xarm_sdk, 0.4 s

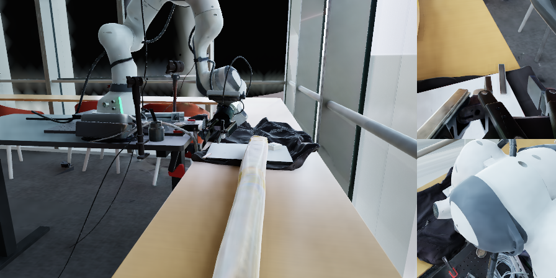R 444 -234 71, -19 -85 -50, -97 22 0, 46. Camera 634 -1240 325, -19 95 -24, 98 20 0
arm.set_servo_cartesian([444.4, -234.1, 71.3, -179.9, -60.1, -103.0])
arm.set_gripper_position(438)

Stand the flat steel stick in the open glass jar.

arm.set_servo_cartesian([443.9, -247.3, 57.6, -179.8, -60.1, -103.9])
arm.set_gripper_position(282)
